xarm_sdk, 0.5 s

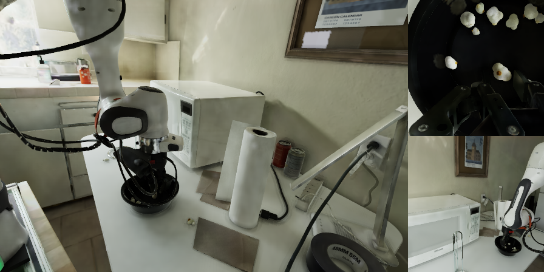R 389 -49 22, 5 1 -100, -1 100 1, 34. Camera 55 -513 453, 72 60 -36, 66 -75 8
arm.set_servo_cartesian([389.3, -49.2, 22.2, 179.5, 3.0, -179.3])
arm.set_gripper_position(329)

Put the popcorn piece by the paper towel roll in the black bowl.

arm.set_servo_cartesian([395.5, -54.0, 27.1, 180.0, 4.7, -179.3])
arm.set_gripper_position(411)
